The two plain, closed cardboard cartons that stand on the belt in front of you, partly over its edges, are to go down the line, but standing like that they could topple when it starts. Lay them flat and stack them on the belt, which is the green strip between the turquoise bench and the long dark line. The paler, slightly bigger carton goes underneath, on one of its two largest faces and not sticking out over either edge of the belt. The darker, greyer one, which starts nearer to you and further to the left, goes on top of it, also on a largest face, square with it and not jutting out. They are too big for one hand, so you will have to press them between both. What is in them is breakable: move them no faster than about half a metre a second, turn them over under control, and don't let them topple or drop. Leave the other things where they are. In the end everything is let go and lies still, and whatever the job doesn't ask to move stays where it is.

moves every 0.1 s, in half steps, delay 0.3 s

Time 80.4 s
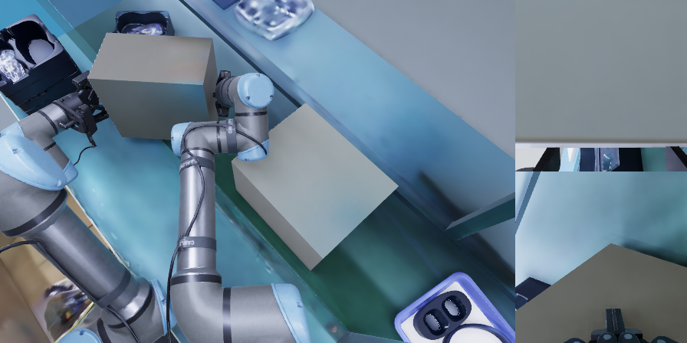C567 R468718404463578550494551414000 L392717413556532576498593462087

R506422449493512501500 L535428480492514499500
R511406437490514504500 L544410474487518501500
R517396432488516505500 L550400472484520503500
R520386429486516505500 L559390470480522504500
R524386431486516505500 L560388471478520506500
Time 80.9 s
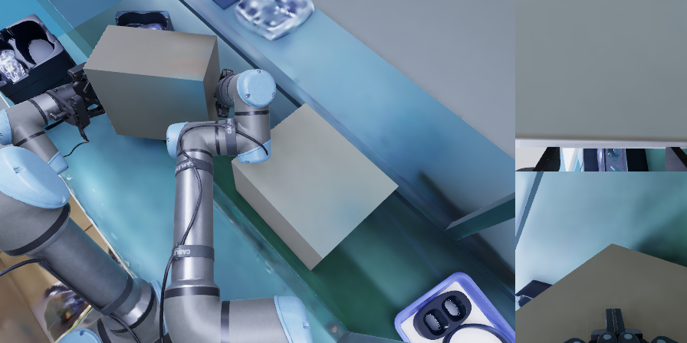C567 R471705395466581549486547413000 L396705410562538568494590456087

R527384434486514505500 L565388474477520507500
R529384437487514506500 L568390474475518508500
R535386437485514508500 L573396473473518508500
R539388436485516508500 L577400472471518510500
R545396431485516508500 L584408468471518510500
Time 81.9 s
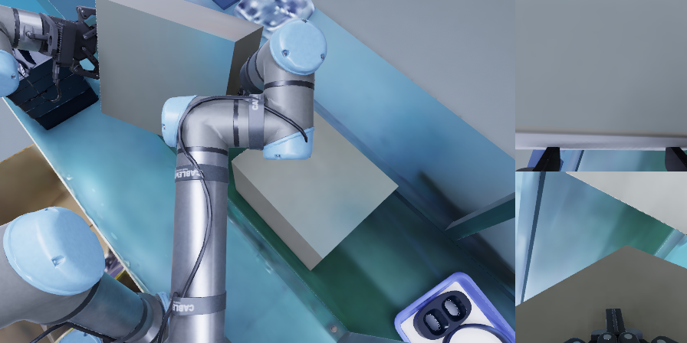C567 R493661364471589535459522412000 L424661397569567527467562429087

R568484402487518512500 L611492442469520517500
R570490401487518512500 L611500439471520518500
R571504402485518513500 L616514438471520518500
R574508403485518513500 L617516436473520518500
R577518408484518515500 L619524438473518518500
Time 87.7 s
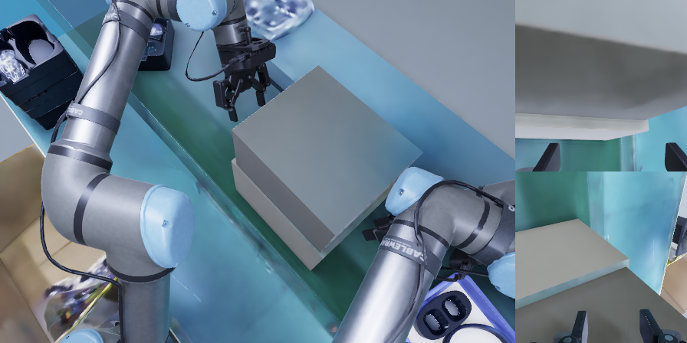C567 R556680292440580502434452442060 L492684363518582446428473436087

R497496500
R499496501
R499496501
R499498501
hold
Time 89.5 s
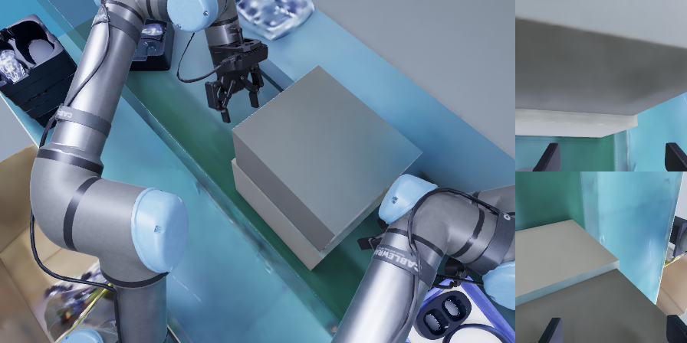C567 R555680291440580502434452442087 L490683362518582446428473436087

done
